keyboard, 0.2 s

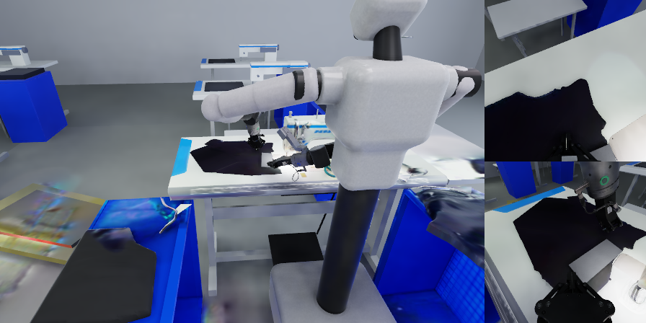R 121 605 1073, -66 48 58, 67 1 75, 0. L 78 631 1273, 16 89 43, 94 0 -35, 0. Camera 645, 0 48 87, 100 0 0

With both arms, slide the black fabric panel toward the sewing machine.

R> d1 q1
